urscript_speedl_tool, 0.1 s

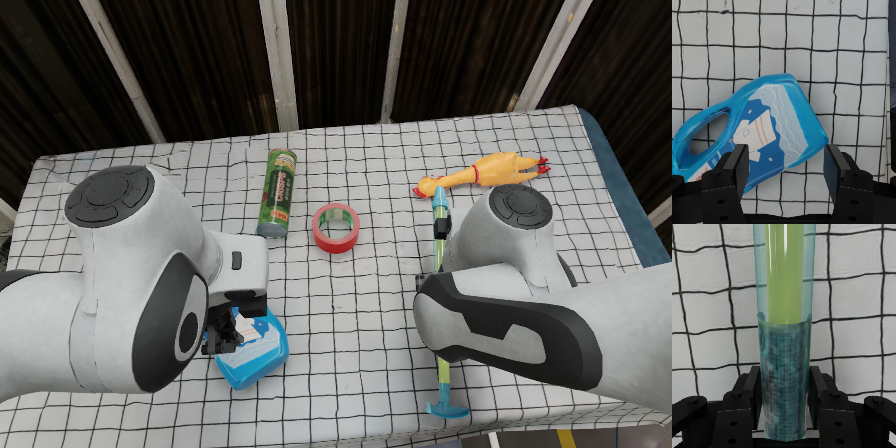R 191 738 271, -4 100 3, 100 4 -4, 26. L -144 609 195, 10 100 1, 7 0 -100, 46. Camera 851, 0 87 50, 100 0 0

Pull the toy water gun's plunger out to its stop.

speedl(in_tool([-0.040, 0.030, 0.007, 0.09, -0.04, 0.67]), a=5) # right
rq_move(255) # right
speedl(in_tool([0.083, -0.001, 0.077, 0.03, 0.09, -0.01]), a=5) # left
rq_move(117) # left
